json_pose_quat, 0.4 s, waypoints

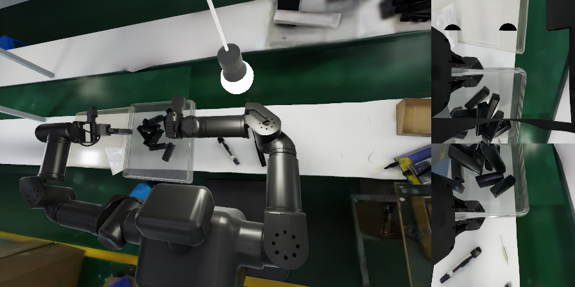R 374 186 84, 14 20 -97, 0 -98 -20, 16. L 374 549 87, 15 -25 -96, 0 -97 26, 16. Camera 153 -211 972, 17 28 -95, 4 -96 -28
{"right": {"position": [0.374, 0.186, 0.084], "rotation": [0.101, -0.992, 0.007, -0.071], "gripper": 0.016}, "left": {"position": [0.374, 0.549, 0.087], "rotation": [0.128, 0.989, 0.012, 0.075], "gripper": 0.016}}

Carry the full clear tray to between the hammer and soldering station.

{"right": {"position": [0.377, 0.187, 0.088], "rotation": [0.104, -0.992, 0.009, -0.075], "gripper": 0.000}, "left": {"position": [0.376, 0.549, 0.091], "rotation": [0.129, 0.988, 0.011, 0.079], "gripper": 0.000}}
